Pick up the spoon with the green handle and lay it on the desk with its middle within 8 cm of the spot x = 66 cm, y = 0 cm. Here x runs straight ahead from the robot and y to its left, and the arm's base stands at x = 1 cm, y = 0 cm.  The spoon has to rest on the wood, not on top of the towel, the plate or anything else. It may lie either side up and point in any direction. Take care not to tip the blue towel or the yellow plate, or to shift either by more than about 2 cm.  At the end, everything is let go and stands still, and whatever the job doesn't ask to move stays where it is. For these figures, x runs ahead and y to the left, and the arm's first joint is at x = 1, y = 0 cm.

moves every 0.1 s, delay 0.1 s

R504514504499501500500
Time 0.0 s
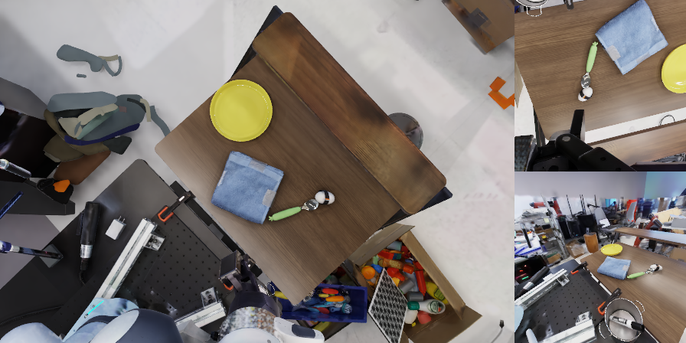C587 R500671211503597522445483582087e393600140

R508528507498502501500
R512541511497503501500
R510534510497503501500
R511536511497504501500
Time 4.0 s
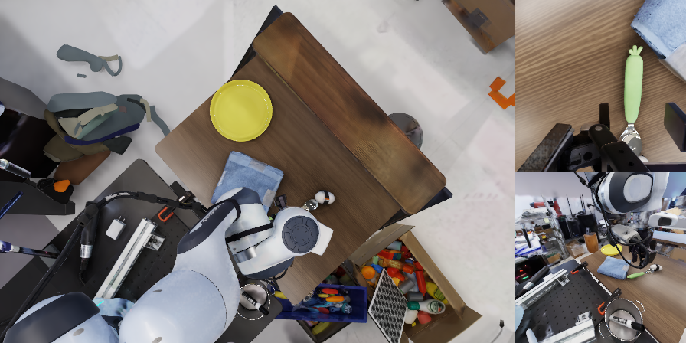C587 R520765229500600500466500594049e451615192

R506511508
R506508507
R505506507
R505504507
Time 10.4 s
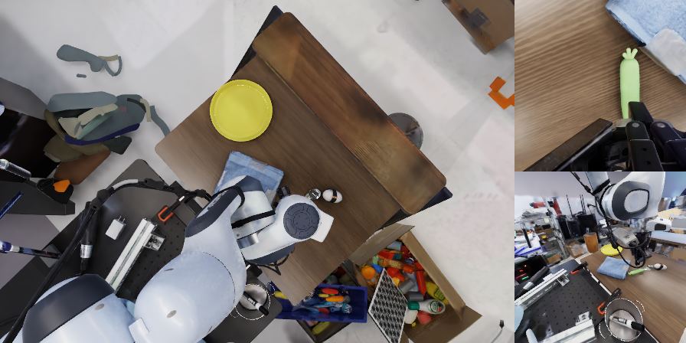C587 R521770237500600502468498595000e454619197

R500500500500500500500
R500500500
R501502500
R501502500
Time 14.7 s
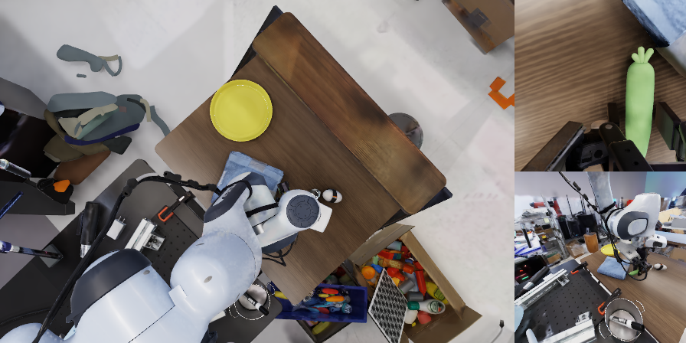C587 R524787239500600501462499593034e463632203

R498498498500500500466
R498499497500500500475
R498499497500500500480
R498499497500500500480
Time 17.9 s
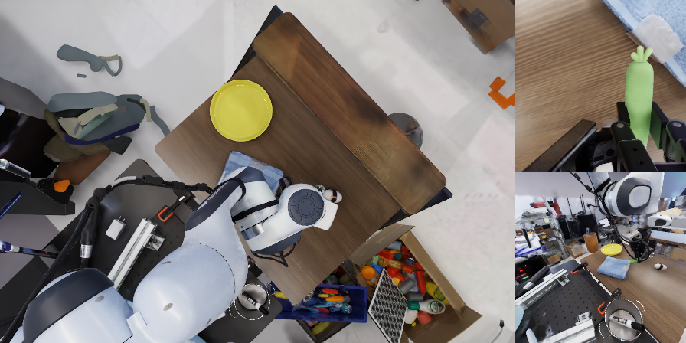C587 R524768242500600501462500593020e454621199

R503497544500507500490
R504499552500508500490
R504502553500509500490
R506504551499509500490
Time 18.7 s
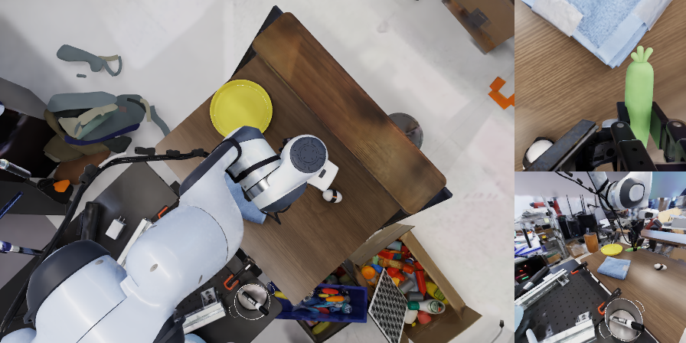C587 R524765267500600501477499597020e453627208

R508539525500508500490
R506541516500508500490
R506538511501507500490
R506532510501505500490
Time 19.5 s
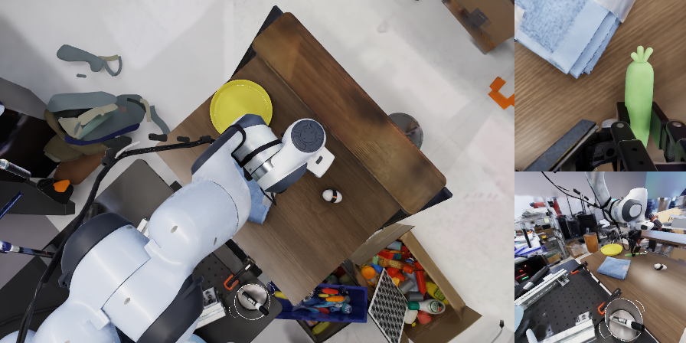C587 R524781274499600498486502599020e457641216

R505516508503502498490
R504516507503502498490
R504516507503502499490
R504513507503501499490
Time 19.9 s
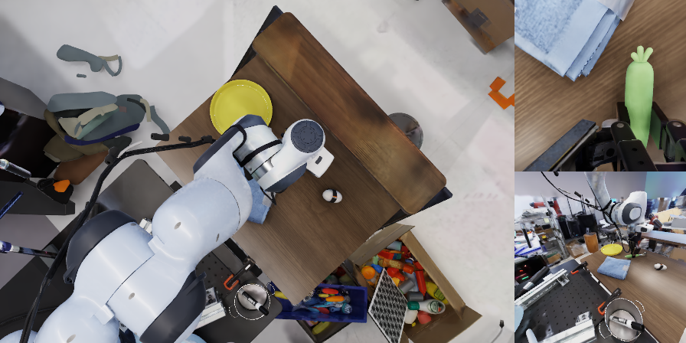C587 R525784274499600498486502599020e457643217

R504510507503501499490
R504508507503501499490
R503507507503501499490
R503507507503501499490
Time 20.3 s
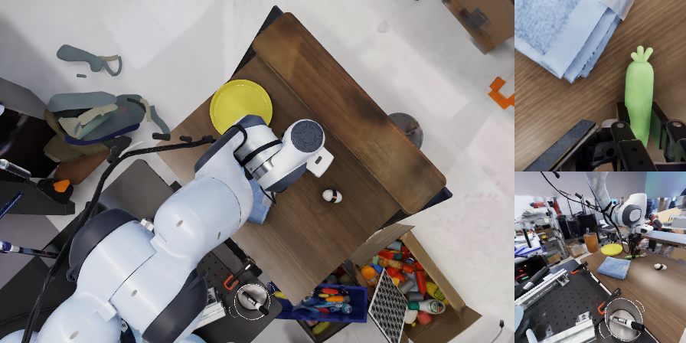C587 R525785275499600498486502599020e458644218

R502506505503501499490
R501505504
R500503503
R499500502
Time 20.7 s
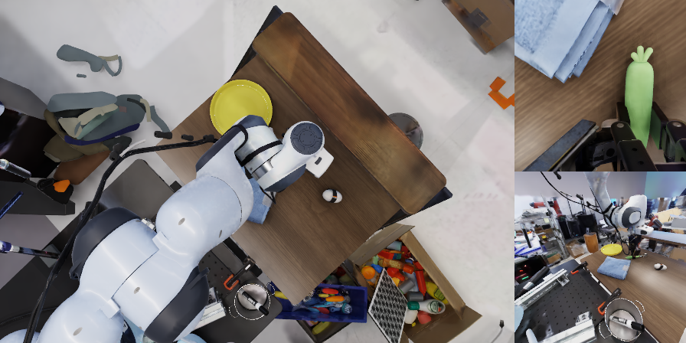C587 R526786276500600500488500599020e458645218

R499499502
hold
hold
hold
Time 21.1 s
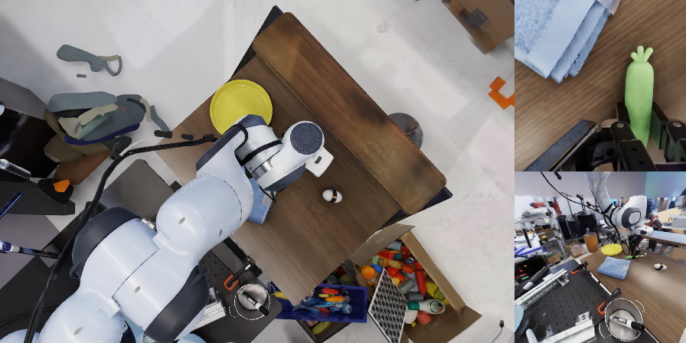C587 R526786276500600501487499599020e458645218

hold
R500499499500500500528
R500499499500500500528
R500499499500500500528
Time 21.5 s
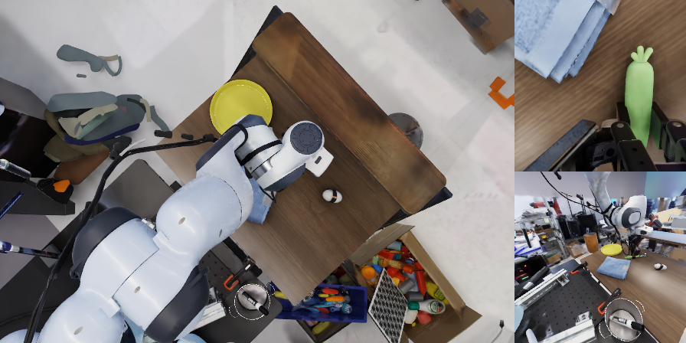C587 R526786276500600501487499599024e458645218

R500498499500500500519
R500493499500500500511
R500487499
R500471499
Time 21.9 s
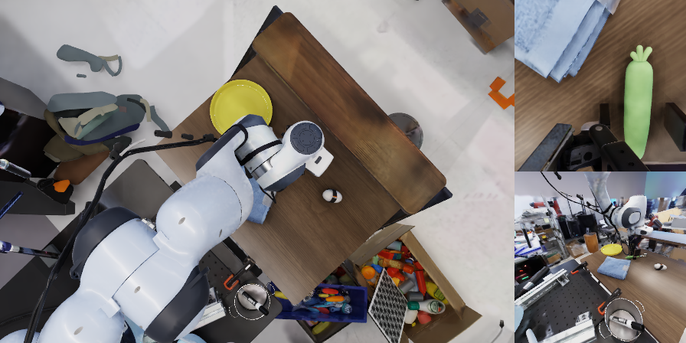C587 R526786277500600501487499599048e458644218

R499455498
R497442496499500501514
R494435491498500501514
R491450487497500502511
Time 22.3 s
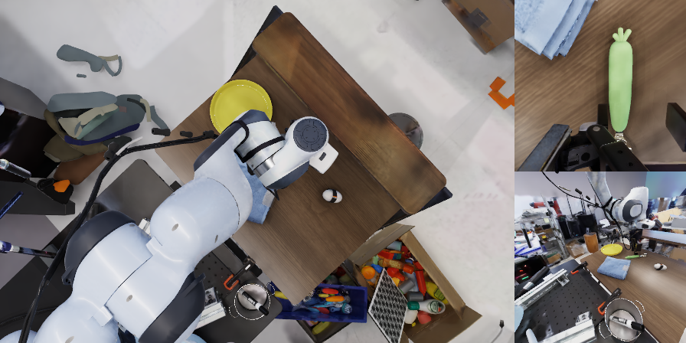C587 R528774280502600504487497599060e456640216

R489468485496500502500
R488485484496500502500
R489496484495499501500
R491498485496499501500
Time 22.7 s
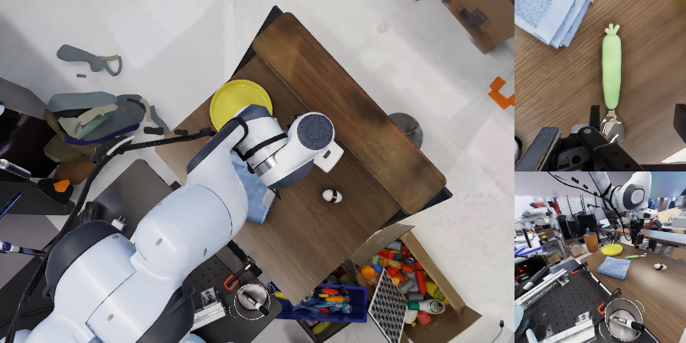C587 R528767279501600504488496599062e454634214

R492497486496499501500
R494495489497500500500
R496494493
R498494496
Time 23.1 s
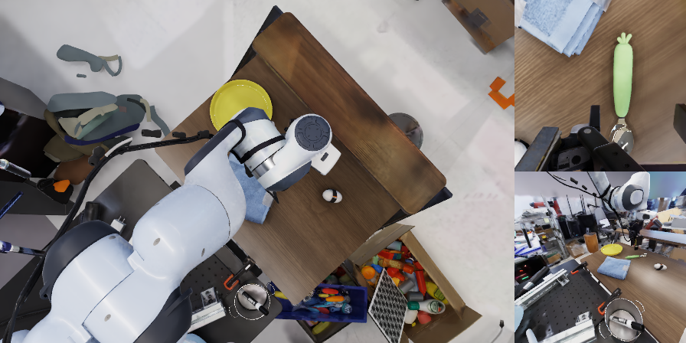C587 R526767276500600501486499599062e453633213

R499497499
hold
hold
R501503501
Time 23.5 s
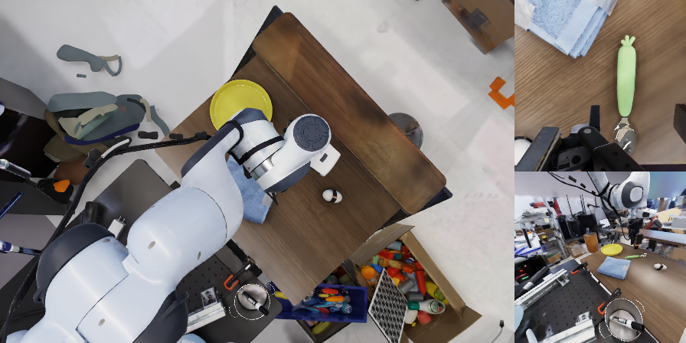C587 R525766276500600501487500599062e453632213

R501502501
R501502502
R501502502
R501502502
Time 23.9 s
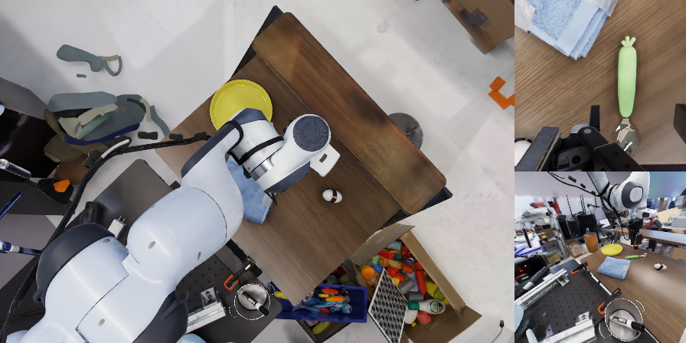C587 R525766276500600500487500599062e453632213

R501502502
R502502501
R512502490500504500500
R522502479500508500500
R531502469500512500500
R527502473501511501500
R527503472501512501506
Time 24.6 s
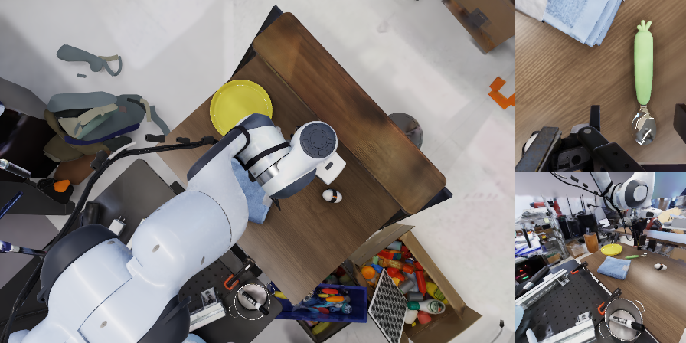C587 R532765268502600499496501600062e454632211

R526503472502513502506
R528504470502514502500
R523504477502511502500
R525505476502512502500
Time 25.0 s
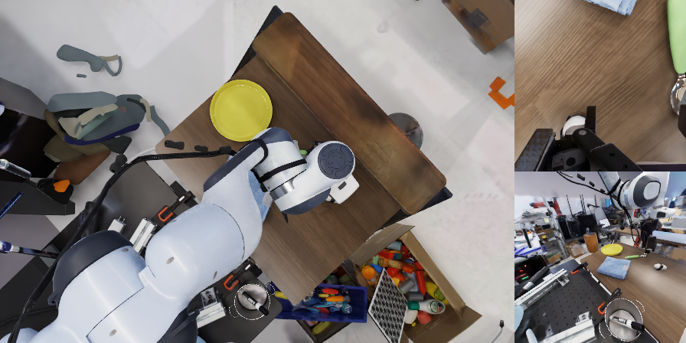C587 R540766259502600499508501600068e457632209

R526506476502513502500
R531508473502514502500
R527507479502512502500
R525517483502509501500
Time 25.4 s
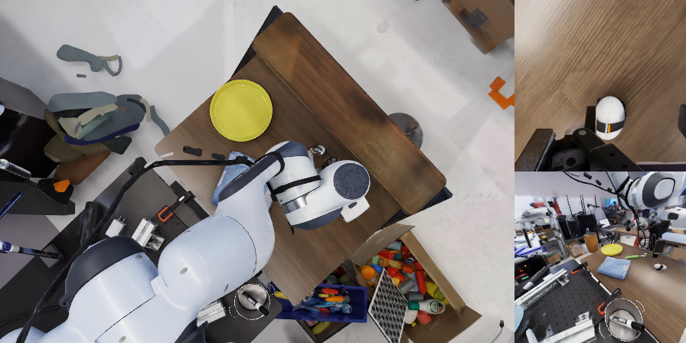C587 R546766251502600499518501598068e460633207

R521525488502506501500
R519530491502504501500
R519529493502503501500
R517527498503502500500
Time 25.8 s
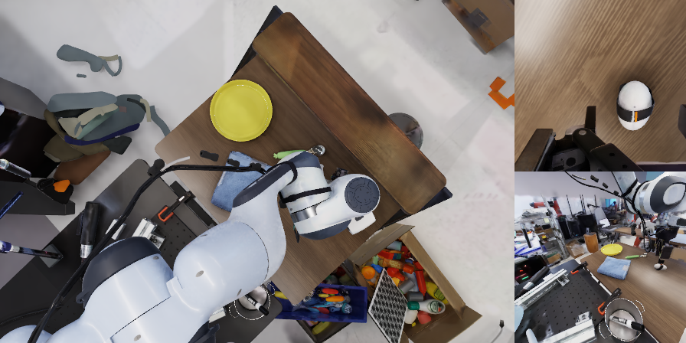C587 R550772244500600497524502597068e464637206

R514524503503501500500
R511521507504500499500
R510518509504500499500
R509516509504500499500
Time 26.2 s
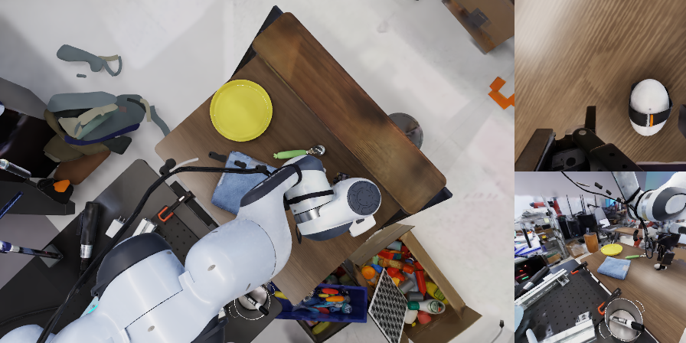C587 R552778242500600496526504597068e466641207

R509515508504500500500
R509515508505500500500
R509515508505500499500
R509513507505500499500
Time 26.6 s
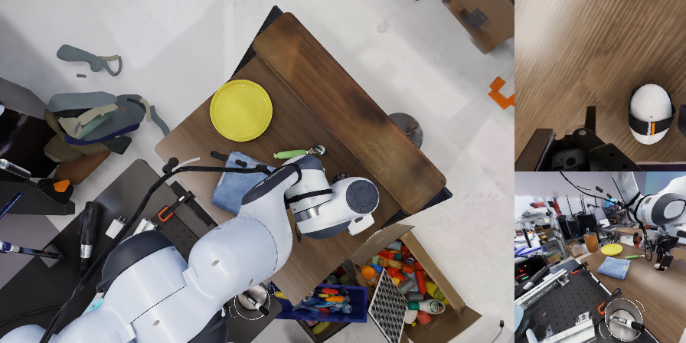C587 R552781243500600496526504597068e467643208

R509510507504500499500
R508507507504500500500
R508505507504500500500
R508504507504500500500
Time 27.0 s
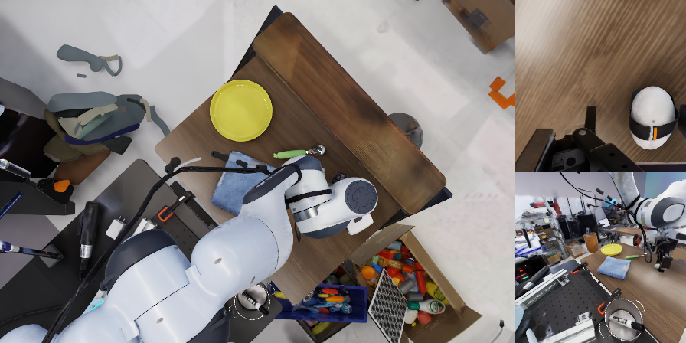C587 R552783243500600496526503596068e468645208

R507504507504500500500
R507504505504499500500
R505503503503499500500
R503502502
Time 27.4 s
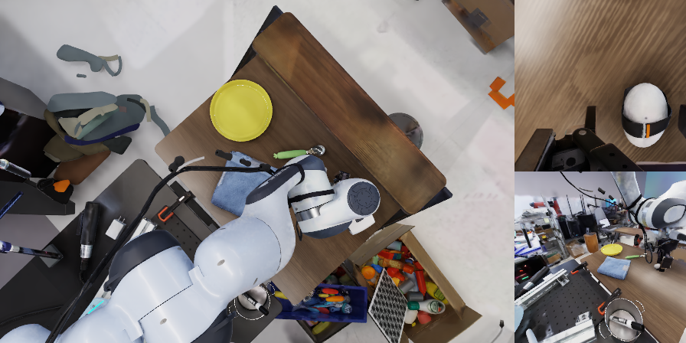C587 R554783244500600499527501596068e469646208

hold
hold
hold
hold
